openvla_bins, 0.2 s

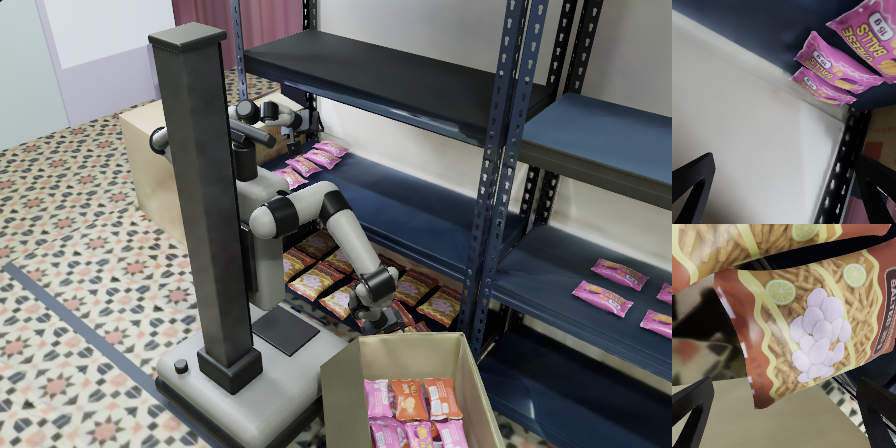R 174 366 1904, 42 67 61, 87 -49 -7, 89. L -85 -301 1922, 49 19 85, -87 13 47, 89. Camera 1592, 0 -83 -56

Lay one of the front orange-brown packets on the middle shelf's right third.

139 142 140 128 131 124 252 128 128 128 128 128 128 253
